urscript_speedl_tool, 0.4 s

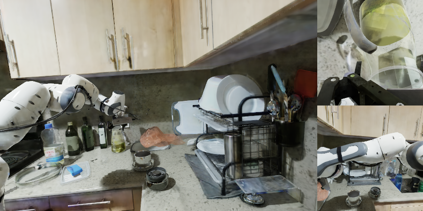R -342 313 1235, -24 87 44, -87 0 -48, 88. Camera 467, -1 11 99, 100 7 0

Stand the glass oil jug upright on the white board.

speedl(in_tool([0.001, 0.000, 0.000, 0.00, 0.00, 0.00]), a=5)
rq_move(1)
